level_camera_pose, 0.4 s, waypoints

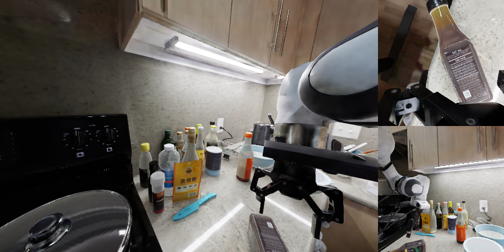R 222 259 212, -12 97 -23, -83 3 56, 88. Camera 393, 1 21 98, 100 -3 0
R555565303488597477417503556088

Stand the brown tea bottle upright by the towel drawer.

R551567297496597476402500520088
